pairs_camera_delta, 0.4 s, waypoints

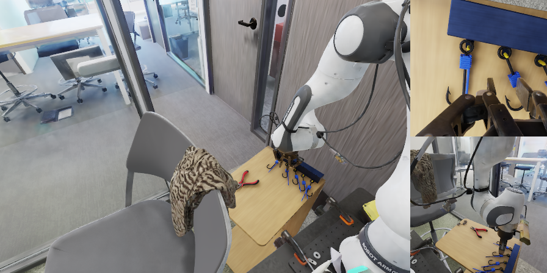R 385 145 966, 6 76 65, 76 39 -52, 32. Camera 840, -9 -74 -67

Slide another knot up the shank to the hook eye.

position x=+14 y=+3 z=-11 rotation rx=-0.1 ry=-5.8 rz=-4.4 grip=-1
